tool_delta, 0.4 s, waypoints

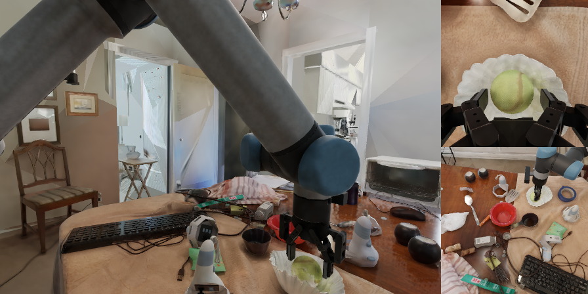R 197 294 452, 0 100 0, 66 0 -75, 71. Camera 354, 0 9 100, 100 -2 0

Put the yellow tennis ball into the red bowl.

R500500516500500500500
